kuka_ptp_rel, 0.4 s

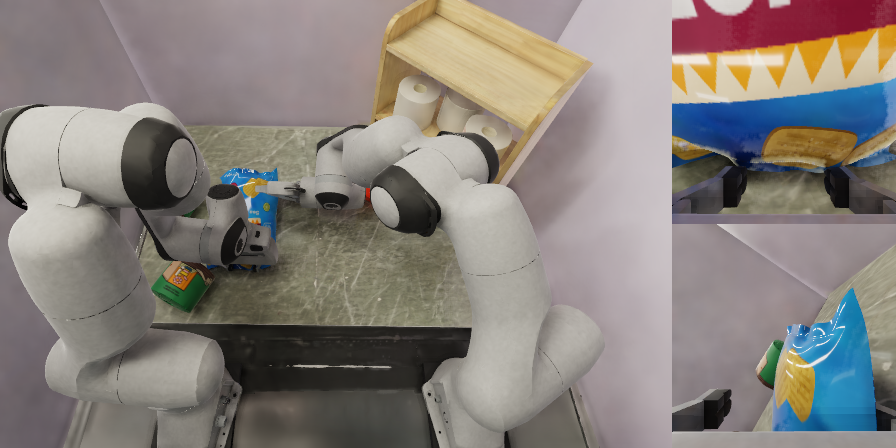R joints 30 49 4 -102 122 116 -54, 515 194 97, 11 99 -11, 50 -15 -85, 77. L joints -5 19 -4 -159 -1 166 38, 311 248 17, -22 1 -98, -2 -100 0, 59. Camera -102 18 952, 51 -3 -86, -1 -100 3

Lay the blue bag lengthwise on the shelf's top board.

R: PTP_REL {A1 -0.12, A2 0.07, A3 0.13, A4 -0.05, A5 -0.16, A6 -0.29, A7 0.00}
R: GRIP(78.0)
L: GRIP(59.7)
